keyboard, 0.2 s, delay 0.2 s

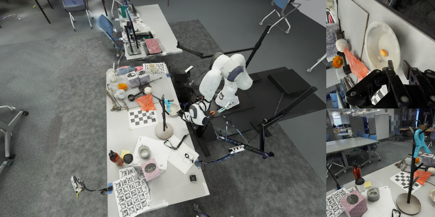R 148 1237 763, -52 63 58, 39 78 -49, 24. Camera 1298, 0 83 55, 100 0 0

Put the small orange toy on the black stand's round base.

> a13 r8 w11 k6 e3 l4 z16
